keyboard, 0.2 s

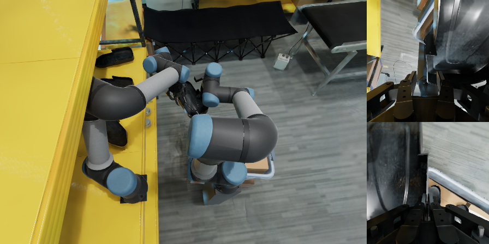R 102 902 649, -8 98 16, 90 0 43, 3. L -34 875 613, 34 72 -61, 88 0 48, 34. Camera 1044, -2 88 48, 100 2 0

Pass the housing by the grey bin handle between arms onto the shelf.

R> x3 L> f4 x1
